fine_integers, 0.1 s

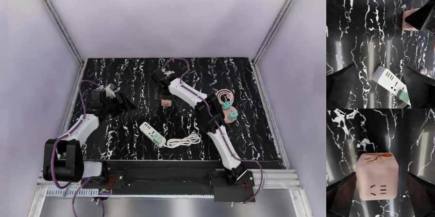R 429 -3 41, 45 -6 -89, -5 -100 4, 82. L 323 201 105, 62 -47 -62, 2 -79 62, 82. Camera -161 1 955, 50 2 -87, 1 -100 -2
42890,-312,4100,30066,-664,7209,8210,32316,20074,10465,23652,3108,8203,8204

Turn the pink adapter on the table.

43346,81,4183,30100,-867,7731,8256,32319,20075,10471,23645,3099,8218,8246
